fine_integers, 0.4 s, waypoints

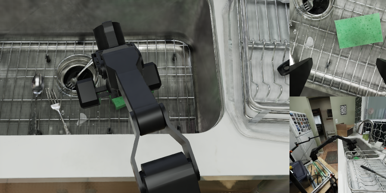R 500 -266 163, 26 -13 -96, -48 -88 -2, 86. Camera 153 0 995, 31 -33 -89, -72 -69 0
49982,-26615,16327,29553,-7619,4467,8600

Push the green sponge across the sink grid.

51155,-28817,11319,29198,-7823,4984,8600
